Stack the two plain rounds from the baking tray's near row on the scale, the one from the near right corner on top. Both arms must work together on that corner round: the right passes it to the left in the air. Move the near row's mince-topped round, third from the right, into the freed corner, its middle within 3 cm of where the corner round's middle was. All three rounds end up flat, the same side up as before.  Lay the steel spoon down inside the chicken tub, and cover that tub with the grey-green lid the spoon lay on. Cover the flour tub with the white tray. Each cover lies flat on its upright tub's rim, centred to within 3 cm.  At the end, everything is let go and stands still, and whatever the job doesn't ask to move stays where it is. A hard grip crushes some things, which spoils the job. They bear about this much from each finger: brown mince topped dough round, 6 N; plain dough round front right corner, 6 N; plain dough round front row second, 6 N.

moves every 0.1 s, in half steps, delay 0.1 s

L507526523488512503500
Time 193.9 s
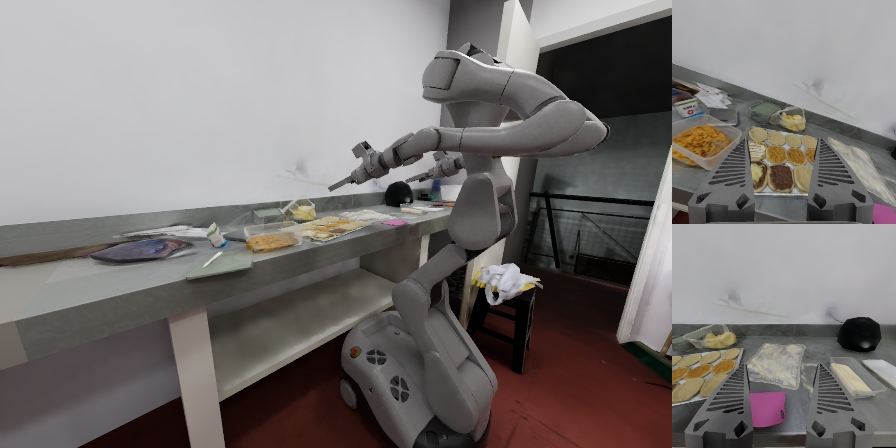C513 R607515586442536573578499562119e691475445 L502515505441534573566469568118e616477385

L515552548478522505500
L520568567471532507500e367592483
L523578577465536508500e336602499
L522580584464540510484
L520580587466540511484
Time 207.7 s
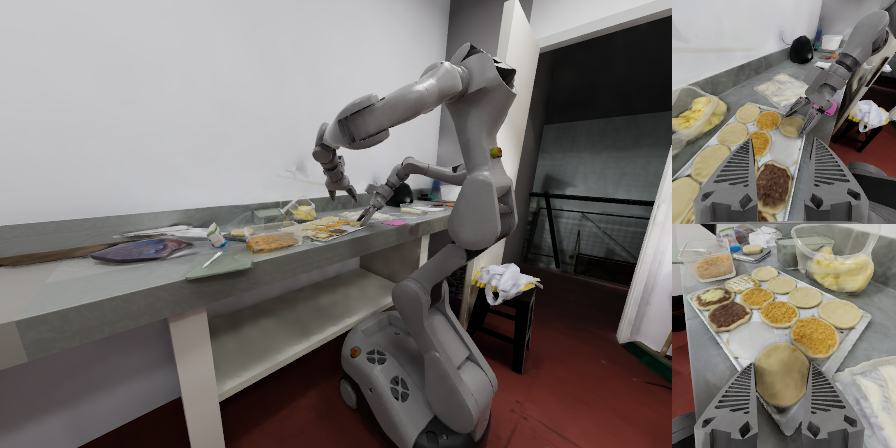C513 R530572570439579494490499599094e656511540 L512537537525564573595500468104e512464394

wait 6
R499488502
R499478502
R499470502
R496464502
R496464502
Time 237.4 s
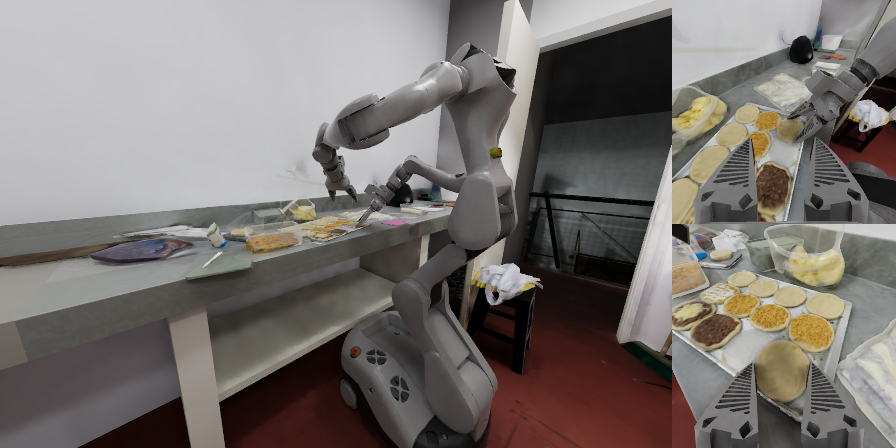C513 R528572566439579512517499599093e647517516 L512537537525564573595500468104e512464394

hold
hold
hold
R500496500
R500494500
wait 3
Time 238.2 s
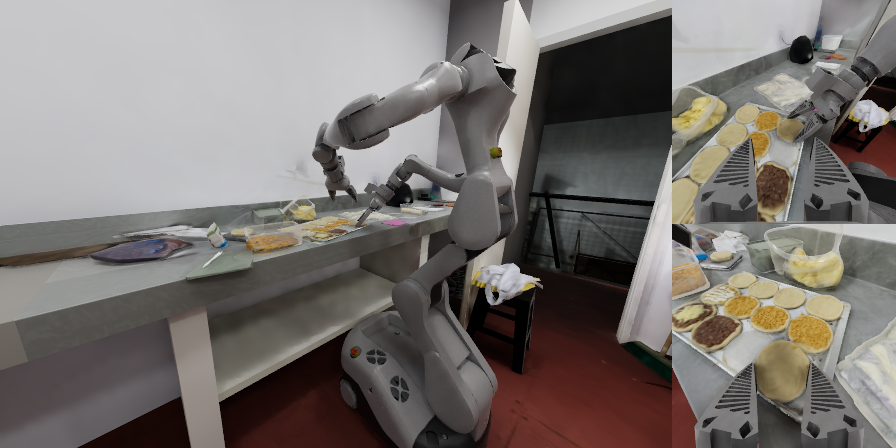C513 R528571566439579512517499599093e647517517 L512537537525564573595500468104e512464394

hold
R498496499
R498490499
R498484499500500503500
R498482499501498506500
R502482501501498506500
R505482504501498506500
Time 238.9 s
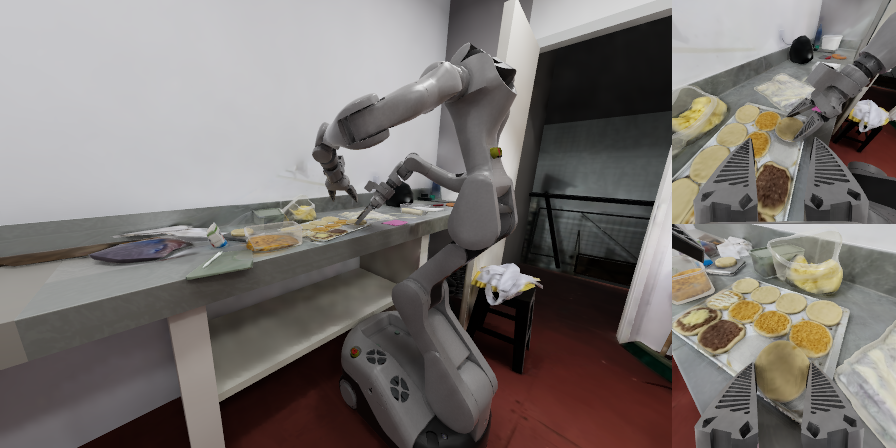C513 R527567566437577511516498599093e648517517 L512537537525564573595500468104e512464394

R503488503
R503498503
R504502501
R504502501
R503504503
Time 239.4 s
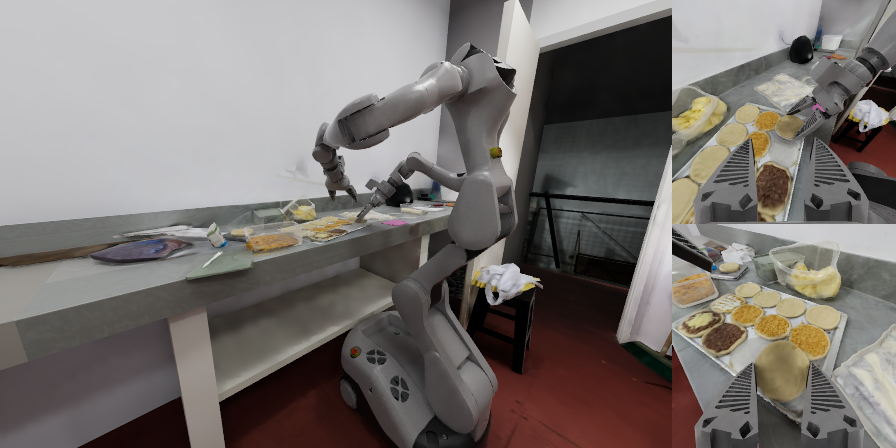C513 R528565566436576511515498599093e650517518 L512537537525564573595500468104e512464394

hold
hold
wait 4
R514490498503482500500
R528480497506464502500
R535472510512458504500
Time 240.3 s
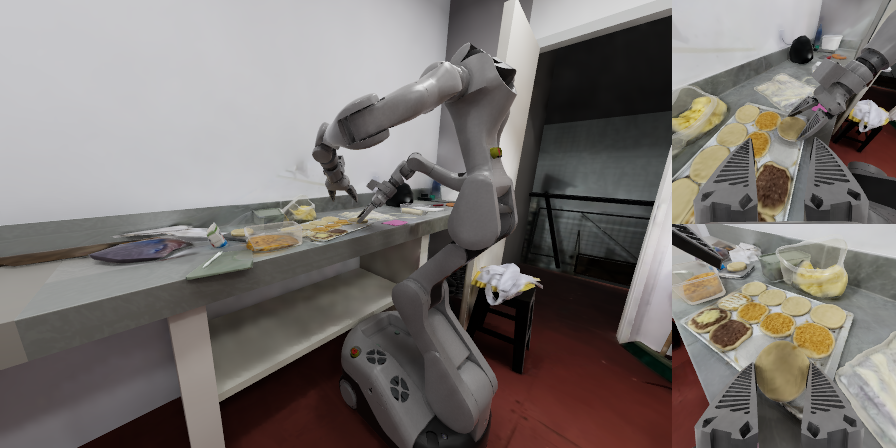C513 R529565564435575505506499600093e653516522 L512537537525564573595500468104e512464395

R537472512512458504500
R537472514513460503500 L527510514499512507500
R537472514513460503500 L554520528498524512500
R537474512512458504500 L564514541501532518500
R538474513512458504500 L564510549502534520500e468518559
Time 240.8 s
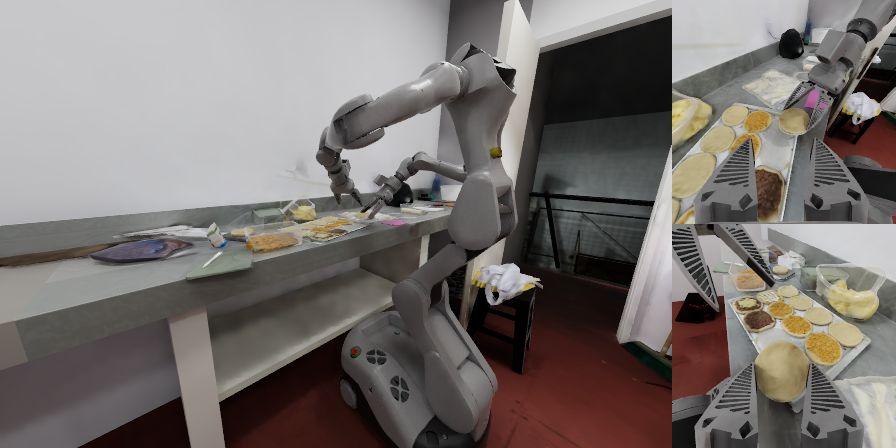C513 R537558562434573485469492595093e669509541 L520542539530567568591502458104e509464400

R537474512510460503500 L566506553504534521500e473532566
R534472512510460503500 L567506557503534518500
R532472511512460504500 L563504553502532517500
R533474506511458506500 L553500553505528517500
R519486505506476502500 L528494535505516509500
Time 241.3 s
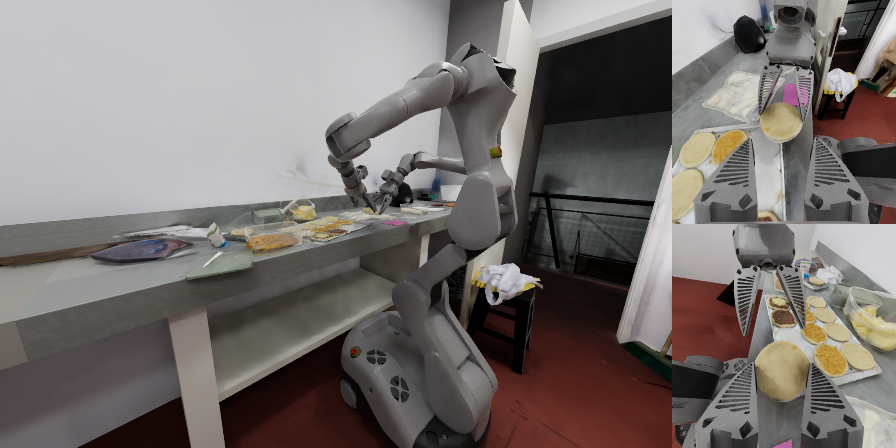C513 R546552561440573466437483576093e675500552 L539549549539573557572514432104e502470415

R504494508503494500500e504482521 L506490518503504503500
Re504486514 L496496505
R498498509
R496498505
hold
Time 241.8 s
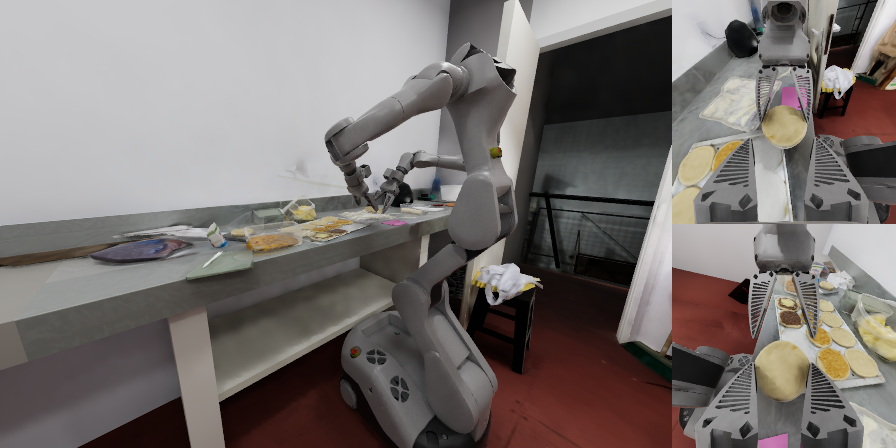C513 R547550562442573463432482571093e676497556 L542548552539573556569518430104e501472420

hold
hold
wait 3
L513518516500500500492
L526536531500500500492
L526526538500500500495
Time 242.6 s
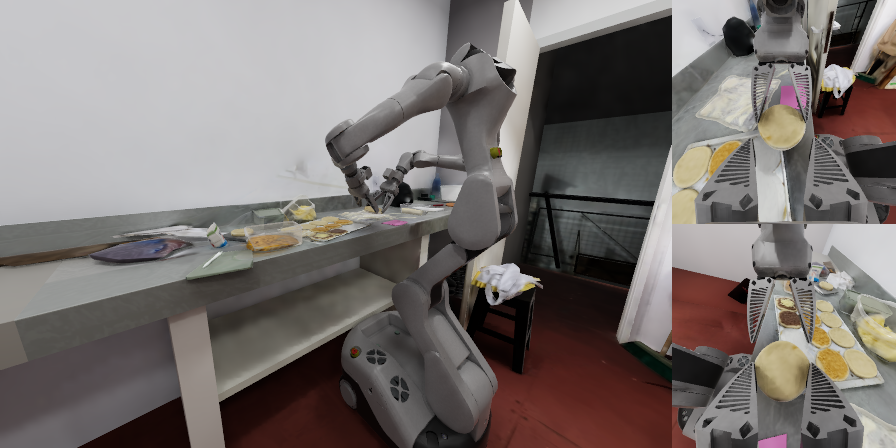C513 R547550562442573464432482571093e675497556 L544551553539573556568517429098e502474421

L522512536
L510502523
L502498510
L497500503
hold
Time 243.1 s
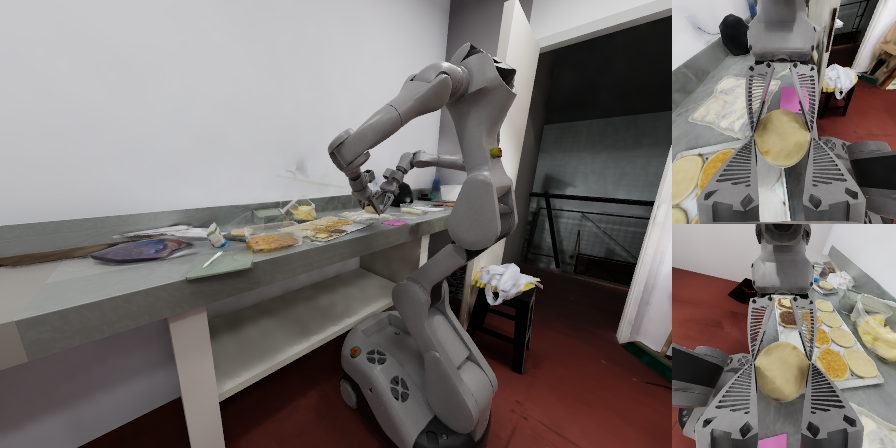C513 R547550562442573464432482571093e675497556 L547554558539573555568517429096e502479427

hold
hold
hold
hold
hold
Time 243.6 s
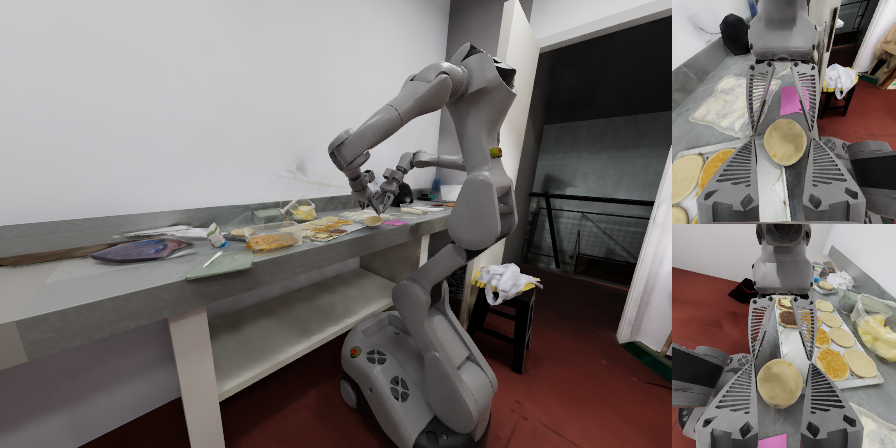C513 R547550562442573464432482571092e675497556 L547554558539573556569517429096e502479427

hold
hold
hold
R508518506500500500514 L490488487500500500512
R514538511500500500514 L478476472500500500512
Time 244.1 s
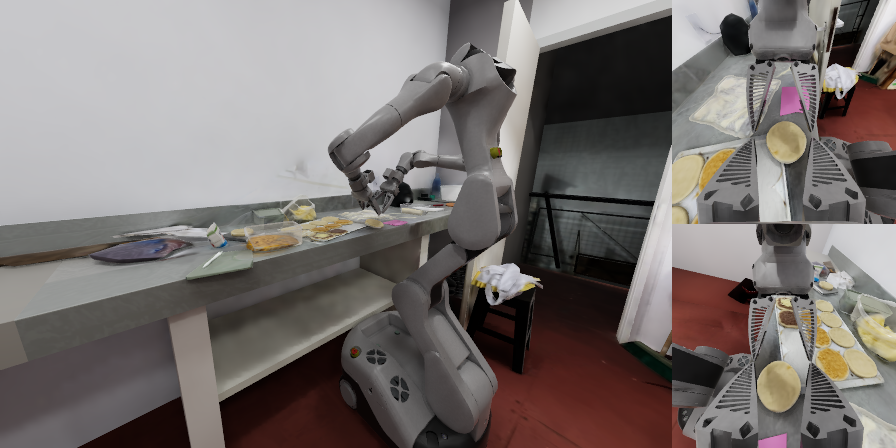C513 R547550562442573464432481571095e676497556 L546554558539573556569517429098e502478427

R520552511503500500509 L478470464501500498508
R518556509506502499500e522494495 L479474460
R510556503513504500500e527494491 L491488473
R504548501520506501500 L501500486
R504530495513504500500 L508500493
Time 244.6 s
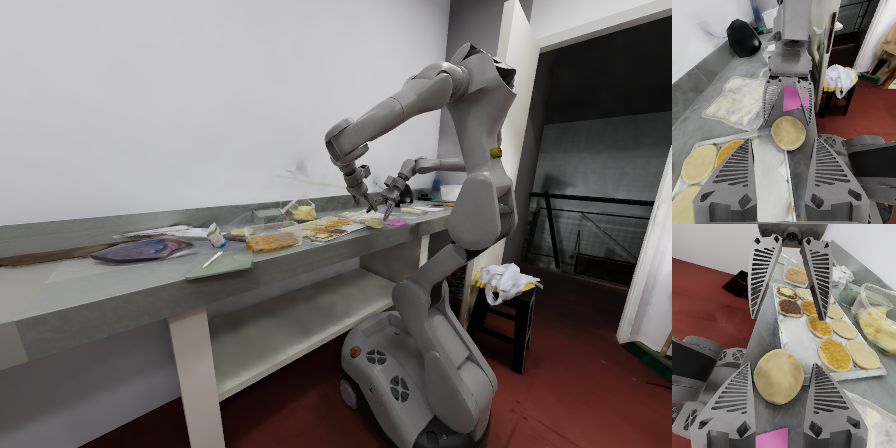C513 R548561565440574470434475571105e679496554 L540548553538573557569519430107e501472420

R509516492 L507500495
R507510501 L508498496
R506508502 L507498498
R503506503 L504498498
R503506503
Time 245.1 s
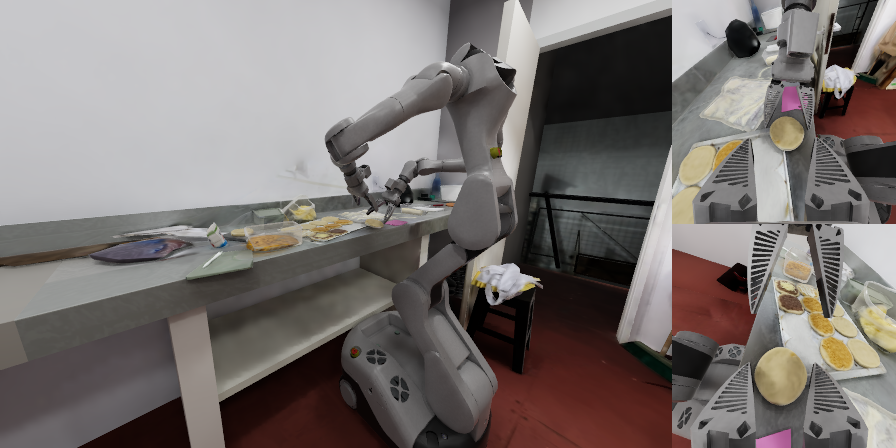C513 R549563564440575473435473571105e681497553 L541548552539573557569518430107e502472420

R503504503
hold
hold
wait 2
R500506503500500497500
R501512506498500496500
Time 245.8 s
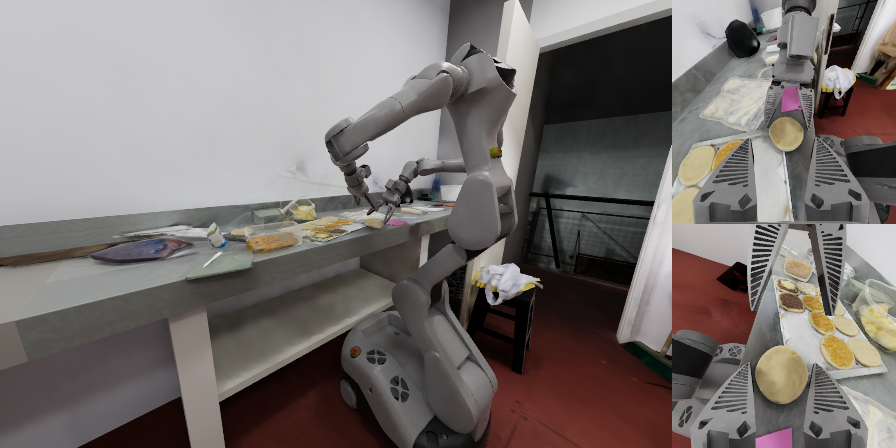C513 R549564564440576473435473571105e681497553 L542548552539573557569518430107e501472420

R499512504495498496500
R497510503495498496500
R494506501498498499494
R493504499499500502494
R494506501
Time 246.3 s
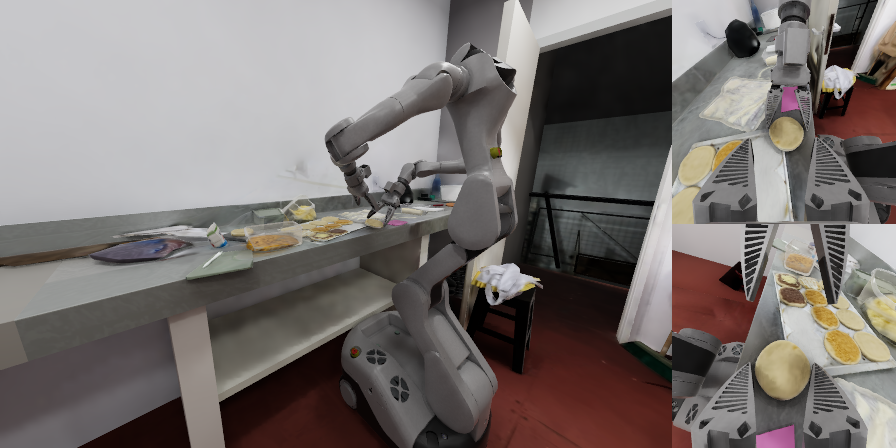C513 R550568565442577472434477572101e679498553 L542548552539573556569518430107e501472420

R496506499
R497504497
R497500497
R497500497500498500493
R498498496500498500493
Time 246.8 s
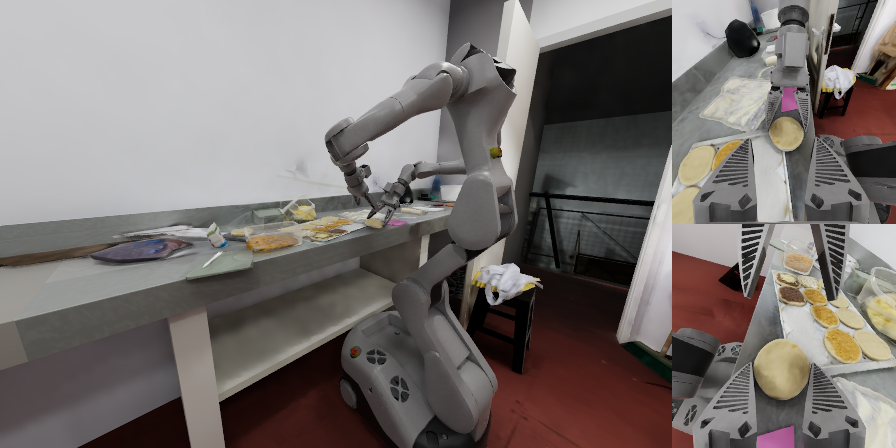C513 R550569566442576471434477572098e678498553 L542548552539573556569518430107e501472420

R497496497
hold
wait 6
R500500500500500500505
R500500500500500500505
hold
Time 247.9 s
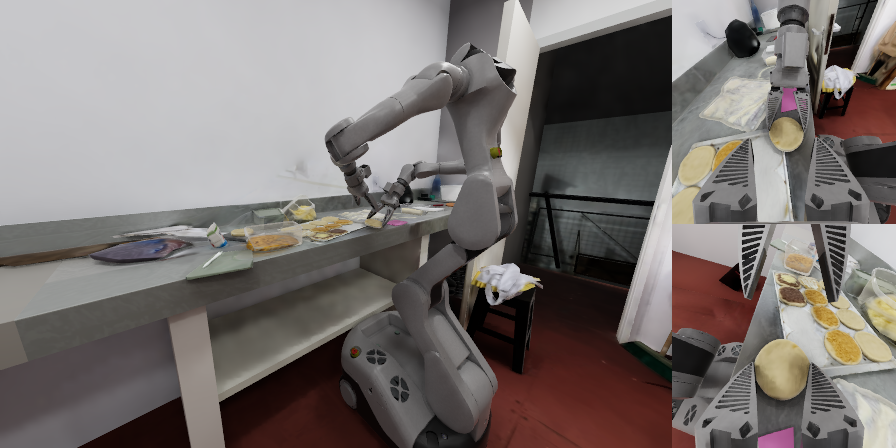C513 R549569566442576471434477572096e678498553 L542548552539573556569518430107e501472420

hold
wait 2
R497500497
R495500496
hold
hold
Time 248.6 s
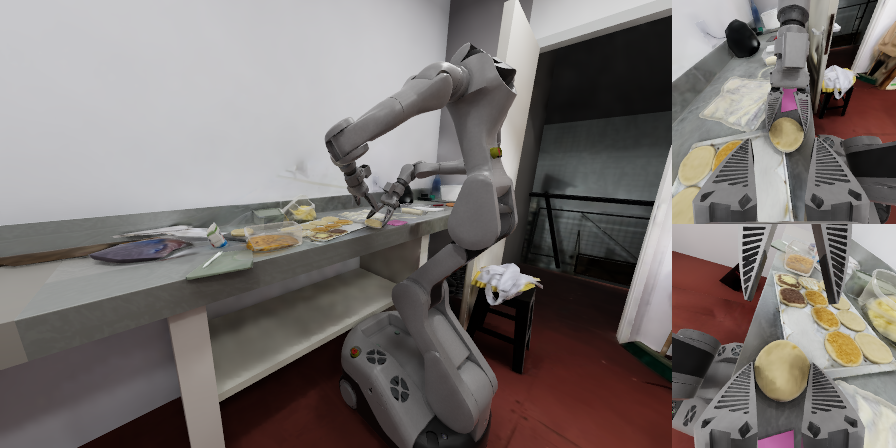C513 R549569565442576471434477571096e678498553 L542548552539573556569518430107e501472420

hold
hold
R500502500500500500496
hold
hold
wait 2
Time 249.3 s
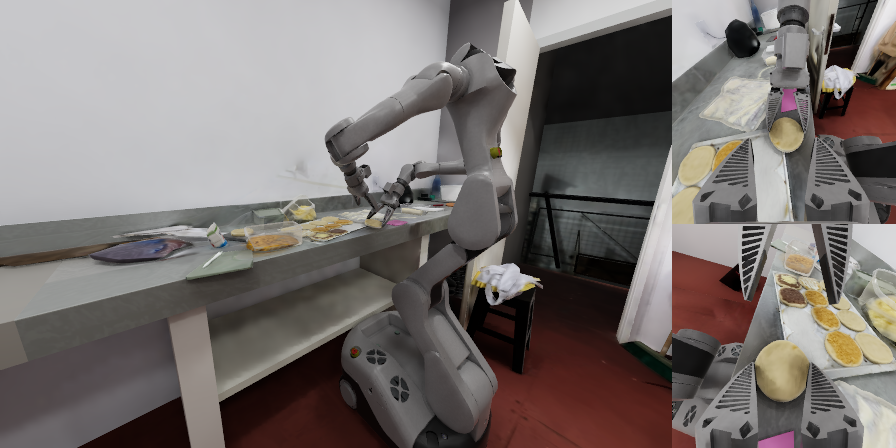C513 R549569565442576471434477571093e677499553 L542548552539573556569518430107e501472420

hold
hold
hold
hold
hold
R500500500500500500504
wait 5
R500500500500500500496
hold
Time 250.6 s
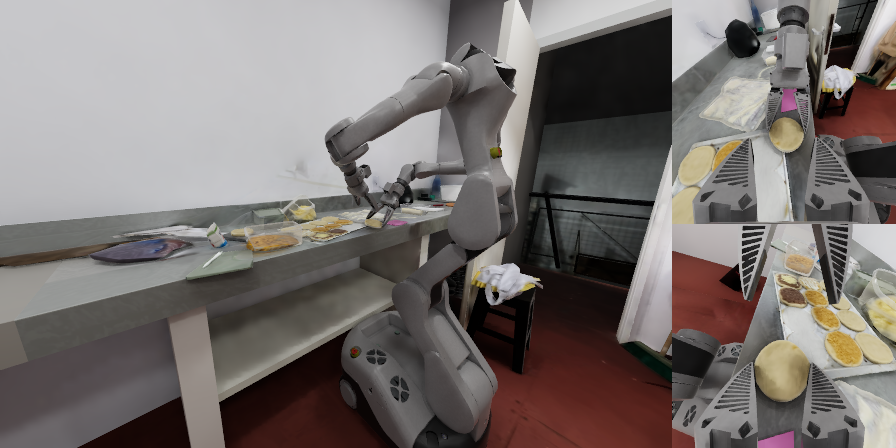C513 R549569565442576471434477571095e677499553 L542548552539573556569518430107e501472420

hold
hold
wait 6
R500500500500500500504
hold
hold
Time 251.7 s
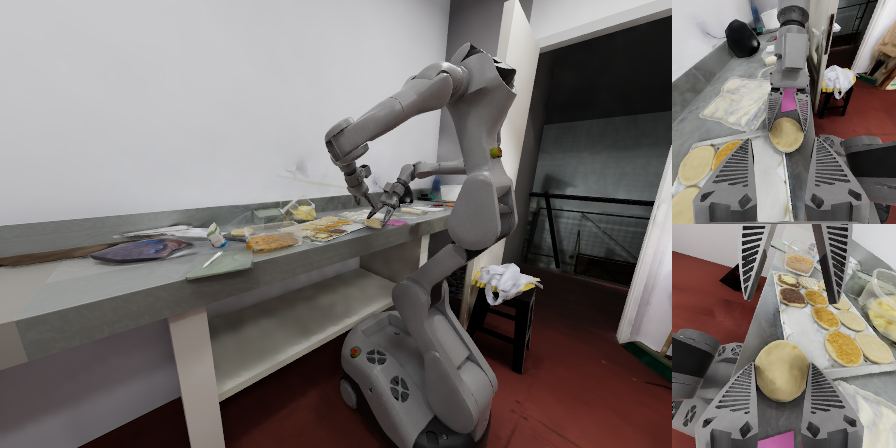C513 R549569565442576471434477571094e677499553 L542548552539573556569518430107e501472420

hold
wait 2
R500500500500500500495
R500500500500500500495
hold
hold
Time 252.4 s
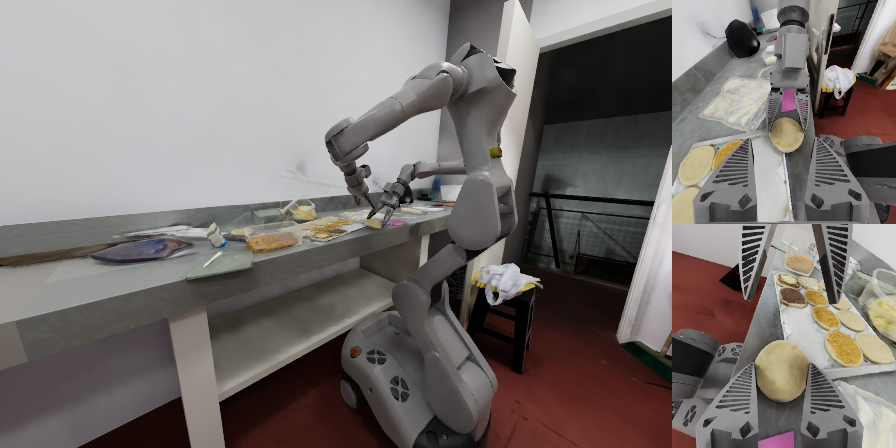C513 R549569565442576471434477571091e677499553 L542548552539573556569518430107e501472420

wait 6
R497500500
R494498501
R492498501
R493498502
R494498501
R494500501
